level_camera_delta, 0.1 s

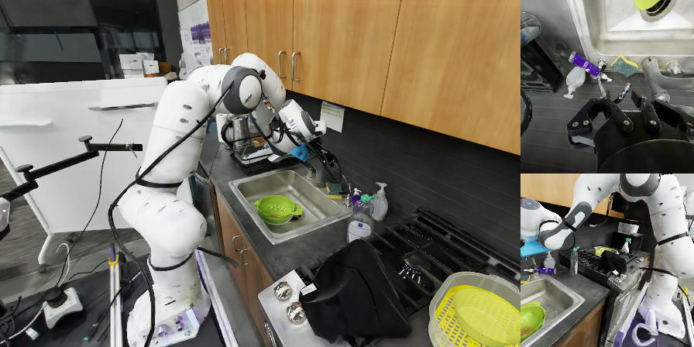R 279 503 1005, 57 81 15, -36 8 93, 53. Camera 834, -2 48 88, 100 5 0

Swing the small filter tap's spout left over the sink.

R478470485498498500509
